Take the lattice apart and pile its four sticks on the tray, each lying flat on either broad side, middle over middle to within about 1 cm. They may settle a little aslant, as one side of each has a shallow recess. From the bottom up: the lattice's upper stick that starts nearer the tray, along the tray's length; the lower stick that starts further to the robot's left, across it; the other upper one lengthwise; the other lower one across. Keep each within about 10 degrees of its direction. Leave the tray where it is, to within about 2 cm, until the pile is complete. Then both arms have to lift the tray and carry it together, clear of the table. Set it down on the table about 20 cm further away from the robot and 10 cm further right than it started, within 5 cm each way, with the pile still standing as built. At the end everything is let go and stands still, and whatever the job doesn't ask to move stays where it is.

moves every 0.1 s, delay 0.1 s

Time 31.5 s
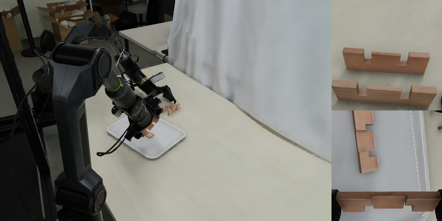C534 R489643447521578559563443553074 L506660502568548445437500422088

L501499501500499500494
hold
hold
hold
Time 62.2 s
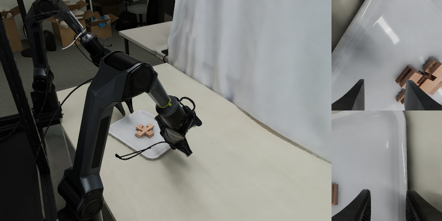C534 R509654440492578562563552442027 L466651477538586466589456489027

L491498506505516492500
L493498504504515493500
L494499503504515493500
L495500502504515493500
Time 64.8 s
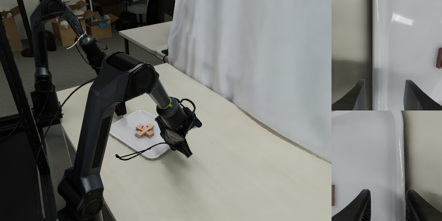C534 R509655440492578562563552442027 L460656481536584460562446443026

R500509502 L502511500
R499509502 L500512500
R499507501 L498511500
R499507501 L496510500
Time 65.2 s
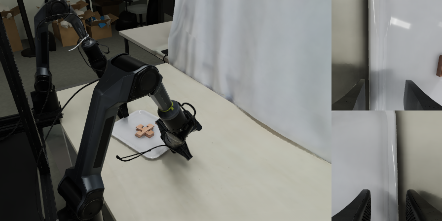C534 R509658440492578562563552442027 L462658480538584461562445444026

R498508501 L496511500
R498507501 L495510500
R498504501 L495507500
R498502500 L495505500
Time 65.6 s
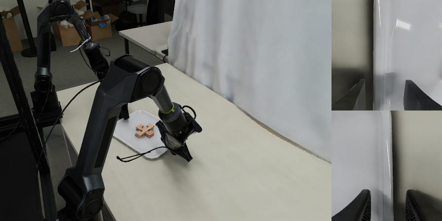C534 R510660440493578562563552442027 L462660480539584461562445444026

R497502500 L495504500
R497502500 L494504500
R497502500 L494504500
R497502500 L495503500
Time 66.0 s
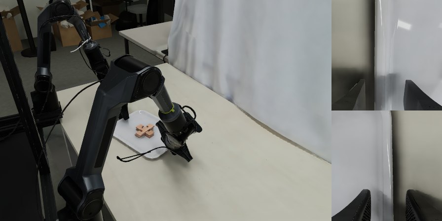C534 R510660440493578562563552442027 L462661480539584461562445444026

R498502499 L496503500
R498502499 L496503501
R498502499 L497502501
R498502499 L496502501
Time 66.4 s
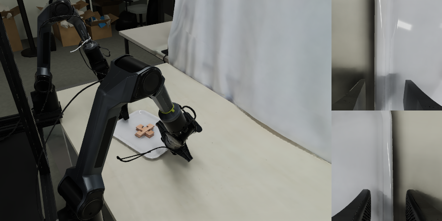C534 R510660441493578563563552442027 L462661480538584462562446443025

R498502499 L496503501
R498502499 L496503501
R498501499 L498502501
R499501499 L498502500
R499501499 L498501500
R499501499 L498501500
L498501500
L498501500
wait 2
R499502499 L499502500
R499503499 L499503500
R499503500500499501473 L499503500500500501475
R499503500500499501473 L498503500500500501475
R500501500500499500487 L500501499499500500488
R501500500500500499491 L501501499499500500492
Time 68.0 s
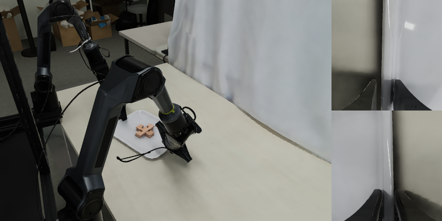C534 R509661441492578562563553443009 L461661480538585462562447443009

R501500500500500500491 L501501500499500500492
R502500500500500500491 L501501500499500500492
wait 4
R501498500 L500499499
R500495500 L500496499
R500490500 L501491499
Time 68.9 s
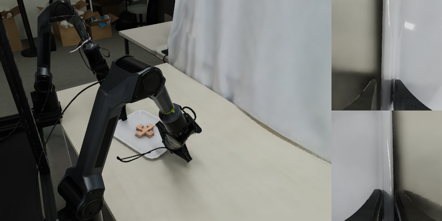C534 R509661441492578562563553443009 L461661480537585462562447443009

R501485500 L501486500
R505480500 L505481500
R511475501501500497491 L511477501
R522472502502500496491 L523475502501500497492
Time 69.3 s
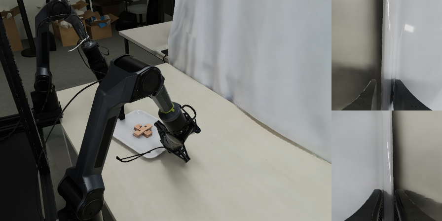C534 R507660440488579560561554442009 L459660479534586461565449444009

R532471503503501495491 L533475503501500495492
R543474502503501494491 L543478502501500495492
R549477502503501494491 L549480501501500495492
R541482501503501495491 L541485500500500496492
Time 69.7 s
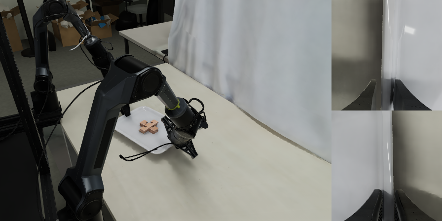C534 R515655440489579561561554442009 L467655480535586462564449443009

R540486500502500497491 L540488499
R543487500502500497491 L543489499
R544487501502500497491 L544488499
R546486500502501497491 L547487499499500497492
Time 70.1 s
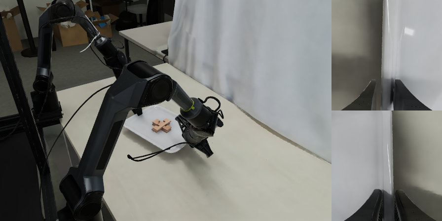C534 R527654440489578561562553442009 L479654480536586463564449443009

R548486500502501497491 L548488499499500497492
R544486500502501497491 L545488498499501497492
R545486500502500497491 L546488498499501497492
R547486500502500497491 L547487498
